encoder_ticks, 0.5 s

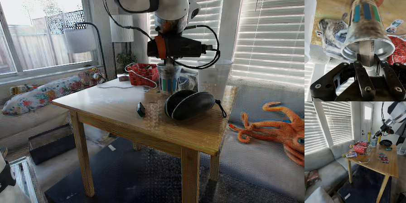R joints -9 -11 -4 -135 58 138 -95, 572 -33 135, 52 47 -71, -67 75 0, 28. Camera 105 -446 230, 62 68 -38, 73 -68 -2
1947,1927,2000,514,2709,3618,971,28

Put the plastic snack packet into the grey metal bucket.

1949,1910,2016,550,2606,3589,1067,43
